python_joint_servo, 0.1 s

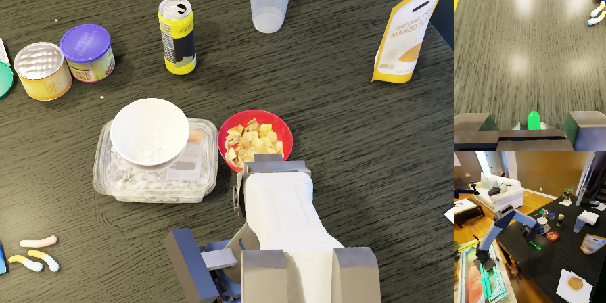R joints -23 133 91 -61 -28 -116, 372 -113 20, 0 51 -86, 100 -1 -1, 37. Camera 147 -3 788, 49 -22 -84, -42 -91 0
arm.servo_j([-0.410, 2.327, 1.592, -1.069, -0.488, -2.025])
arm.gripper.move(0.037)

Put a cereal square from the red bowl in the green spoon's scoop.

arm.servo_j([-0.398, 2.166, 1.616, -1.055, -0.429, -1.847])
arm.gripper.move(0.023)
